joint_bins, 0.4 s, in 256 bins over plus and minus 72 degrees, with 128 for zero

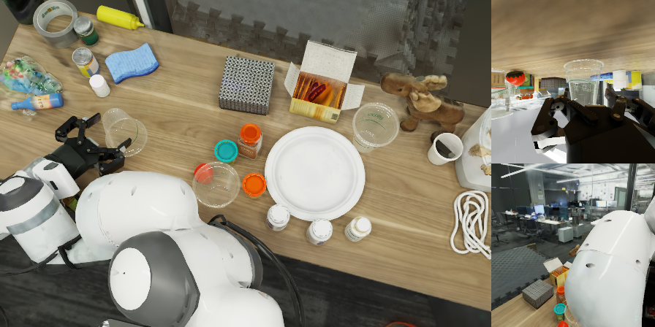R joints 15 81 53 -89 -132 81 134, 568 439 63, 84 -38 -38, 41 91 1, 81. Camera 259 62 1082, 28 8 -96, 26 -97 0

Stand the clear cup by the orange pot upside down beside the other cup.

130 123 133 121 136 124 111 254
